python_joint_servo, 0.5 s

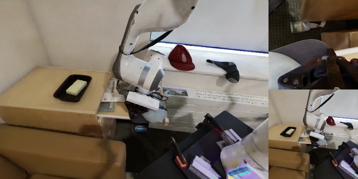R joints 25 35 -3 -135 77 162 -11, 420 160 -18, -1 29 -96, 70 69 20, 0. Camera 76 408 525, 62 -44 -65, -54 -84 6
arm.servo_j([0.428, 0.615, -0.045, -2.348, 1.338, 2.828, -0.186])
arm.gripper.move(0.000)

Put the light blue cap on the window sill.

arm.servo_j([0.279, 0.576, -0.018, -2.467, 1.602, 2.822, -0.703])
